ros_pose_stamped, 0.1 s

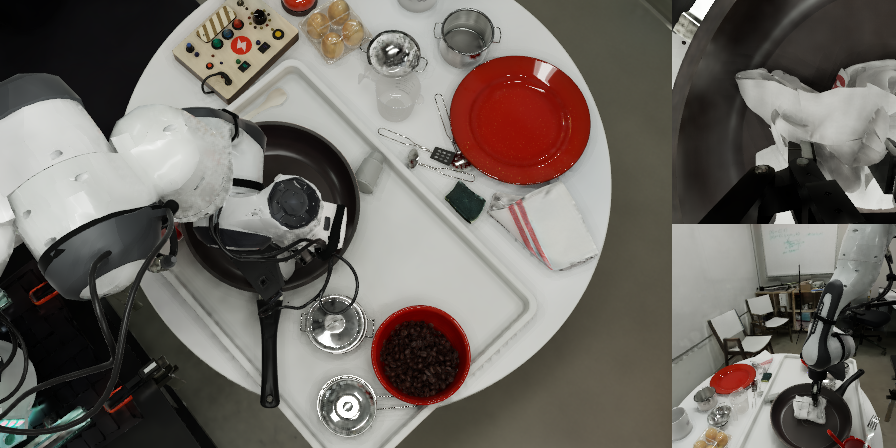R 491 -54 58, 2 18 -98, 1 98 18, 33. Camera 305 -415 1409, 19 23 -96, 77 -64 0
pose: {position: {x: 0.4911, y: -0.0537, z: 0.0585}, orientation: {x: 0.005, y: 0.996, z: 0.090, w: 0.007}}
gripper: {position: 0.0333}

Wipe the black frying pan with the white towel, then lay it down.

pose: {position: {x: 0.4846, y: -0.0266, z: 0.0565}, orientation: {x: -0.011, y: 0.996, z: 0.090, w: -0.004}}
gripper: {position: 0.0000}
